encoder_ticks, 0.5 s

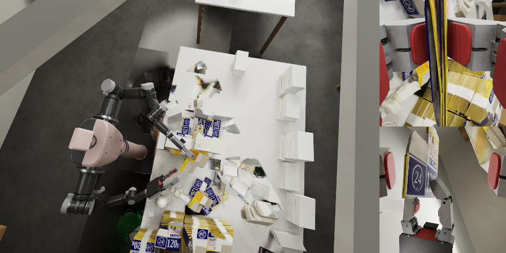R joints -106 89 -115 100 -52 22 -8, 547 -118 276, 75 64 17, -29 55 -79, 101. L joints -19 88 136 50 -61 -84 81, 643 24 369, 69 -42 -59, 45 -39 81, 11. Camera 621 -17 1522, -3 22 -97, 98 17 1
843,3064,738,3185,1454,2294,1962,101,1826,3050,3590,2615,1359,1095,2973,11

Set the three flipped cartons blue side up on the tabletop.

851,3041,736,3197,1441,2282,1992,100,1825,3053,3591,2615,1357,1094,2975,11
